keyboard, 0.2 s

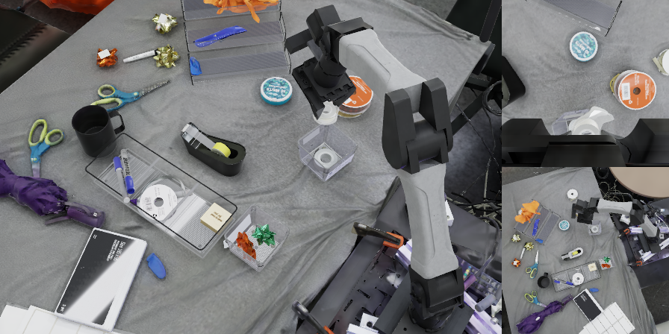R 166 1020 788, -14 96 24, 85 -1 53, 47. Camera 1151, 0 85 53, 100 0 0

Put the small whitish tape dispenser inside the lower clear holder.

> d4 r2 s14 q4 x6
